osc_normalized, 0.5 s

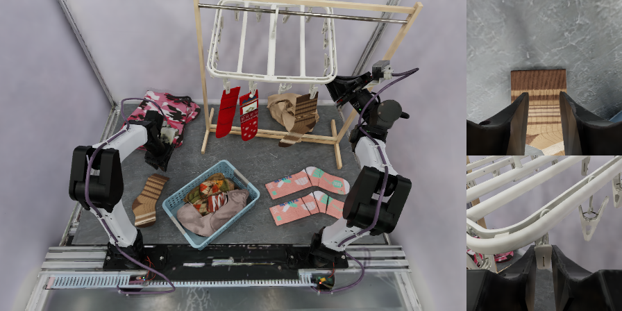R 430 -313 413, 72 59 36, 64 -77 -1, 15. L 329 260 64, 20 -9 -98, -35 -94 1, 30. Camera -193 1 891, 57 -2 -82, -1 -100 2

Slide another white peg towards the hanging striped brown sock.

[-0.089, 0.057, -0.007, 0.003, 0.029, -0.354, 0.66, 0.000, 0.000, 0.000, 0.000, 0.000, 0.000, 0.30]
